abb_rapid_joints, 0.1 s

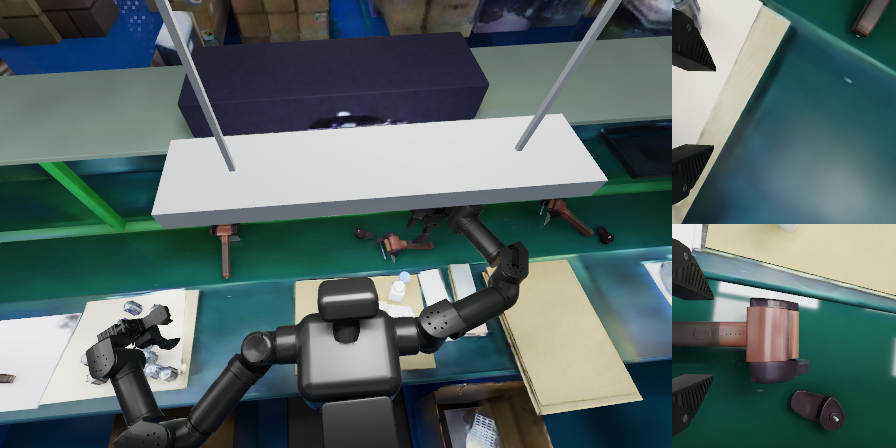R joints -86 -73 89 -91 -22 10 81, 471 -341 147, -4 34 -94, 99 12 0, 67. L joints 74 42 82 -104 5 -7 -84, 147 621 149, 26 -12 -96, -87 -45 -18, 67. Camera -192 35 1347, 53 -4 -85, -9 -100 -1
T_ROB_R: MoveAbsJ [-85.6,-73.1,89.1,-90.7,-21.9,9.9,80.9], vmax, fine, tool0;
T_ROB_R: g_MoveTo 67.4;
T_ROB_L: MoveAbsJ [73.7,41.9,81.9,-103.9,4.8,-7.0,-83.7], vmax, fine, tool0;
T_ROB_L: g_MoveTo 67.3;

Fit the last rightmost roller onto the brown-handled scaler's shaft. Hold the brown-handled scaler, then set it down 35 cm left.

T_ROB_R: g_MoveTo 67.8;
T_ROB_L: MoveAbsJ [77.8,39.3,84.7,-99.7,1.4,-21.0,-88.0], vmax, fine, tool0;
T_ROB_L: g_MoveTo 67.8;
